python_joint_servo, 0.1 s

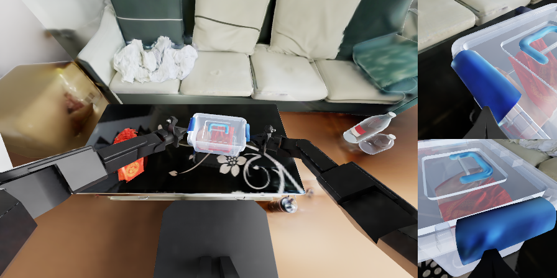R joints -18 28 28 -58 -10 48 -16, 553 -168 128, 48 81 -33, 86 -51 -2, 0. L joints 32 -38 -71 73 47 -7 6, 585 145 151, 64 -65 -41, -71 -70 0, 0. Torso joints 140. Base. Camera 217 27 696, 50 1 -86, 0 -100 -1
right.servo_j([-0.314, 0.497, 0.493, -1.009, -0.172, 0.831, -0.276])
right.gripper.move(0.000)
left.servo_j([0.561, -0.671, -1.238, 1.267, 0.823, -0.125, 0.111])
left.gripper.move(0.000)
torso.move(0.140)
base.move(0.000, 0.000, 0.000)

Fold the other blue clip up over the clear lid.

right.servo_j([-0.310, 0.497, 0.484, -1.035, -0.192, 0.831, -0.243])
left.servo_j([0.561, -0.671, -1.238, 1.267, 0.823, -0.125, 0.105])
